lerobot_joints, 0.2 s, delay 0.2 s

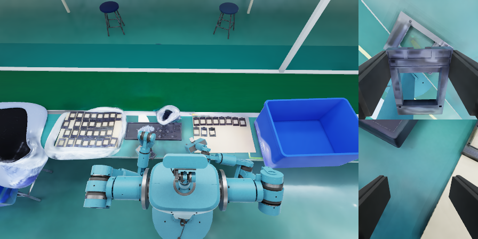R joints 128 -88 12 102 11 -86 -126, 419 -55 51, 48 28 -83, 50 -86 0, 57. L joints -94 -115 118 -120 27 132 -68, 345 269 45, 0 0 -100, 81 -58 0, 51. Camera -166 12 1403, 51 2 -86, 2 -100 -1
{"right_j1.pos": 128.1, "right_j2.pos": -88.2, "right_j3.pos": 12.2, "right_j4.pos": 102.1, "right_j5.pos": 11.0, "right_j6.pos": -85.7, "right_j7.pos": -126.3, "right_grip.pos": 79, "left_j1.pos": -94.1, "left_j2.pos": -114.6, "left_j3.pos": 118.4, "left_j4.pos": -120.0, "left_j5.pos": 26.5, "left_j6.pos": 132.5, "left_j7.pos": -67.5, "left_grip.pos": 71}

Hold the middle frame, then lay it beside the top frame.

{"right_j1.pos": 127.6, "right_j2.pos": -94.7, "right_j3.pos": 5.9, "right_j4.pos": 103.9, "right_j5.pos": 12.3, "right_j6.pos": -85.1, "right_j7.pos": -131.3, "right_grip.pos": 77, "left_j1.pos": -94.1, "left_j2.pos": -114.6, "left_j3.pos": 118.4, "left_j4.pos": -120.0, "left_j5.pos": 26.5, "left_j6.pos": 132.5, "left_j7.pos": -67.5, "left_grip.pos": 56}
